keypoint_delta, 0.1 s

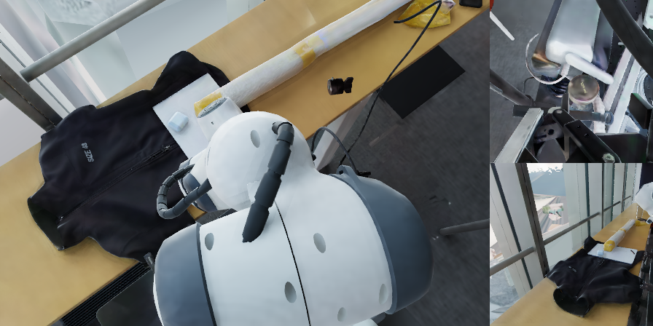R 114 912 153, 51 68 -53, -70 -3 -71, 71. Camera 1091, 0 95 31, 100 0 0

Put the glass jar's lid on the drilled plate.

R498511511505491498513496503
